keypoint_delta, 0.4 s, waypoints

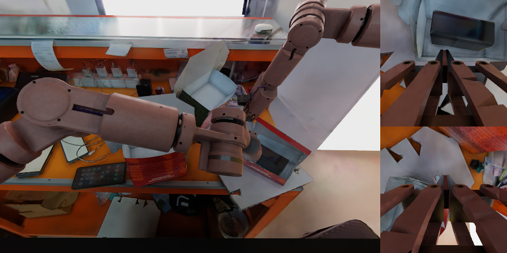R 180 437 449, -10 96 28, 19 -25 95, 0. L 189 489 332, 39 86 34, 80 -12 -59, 0. Base. Head 0 46. Camera 575, 0 72 69, 100 0 0

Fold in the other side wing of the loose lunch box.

R499502486505500503498499503 L501499500497502499497502499 B500500500 E500499
